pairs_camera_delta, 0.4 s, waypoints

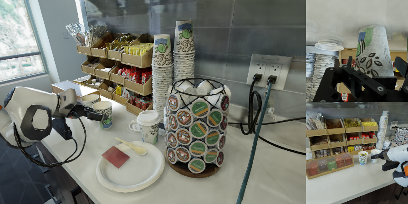R -231 57 806, 61 21 76, -72 -26 65, 88. Camera 453, -4 -90 -42

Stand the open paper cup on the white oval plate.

position x=+3 y=+0 z=+2 rotation rx=+0.7 ry=+0.6 rz=+0.3
